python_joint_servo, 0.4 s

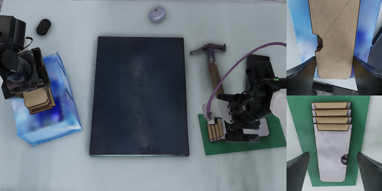R joints 5 91 56 -55 -19 -91, 259 -265 51, -2 31 -95, 100 9 1, 83. L joints -3 89 79 -61 -9 -22, 313 303 164, 32 13 -94, 36 -93 -1, 62. Camera -4 2 880, 39 1 -92, 2 -100 0
right.servo_j([0.081, 1.594, 0.973, -0.953, -0.323, -1.588])
right.gripper.move(0.083)
left.servo_j([-0.049, 1.559, 1.371, -1.072, -0.151, -0.385])
left.gripper.move(0.062)

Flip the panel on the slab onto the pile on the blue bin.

right.servo_j([0.084, 1.591, 0.972, -0.969, -0.342, -1.583])
right.gripper.move(0.084)
left.servo_j([-0.049, 1.559, 1.371, -1.072, -0.149, -0.385])
left.gripper.move(0.050)
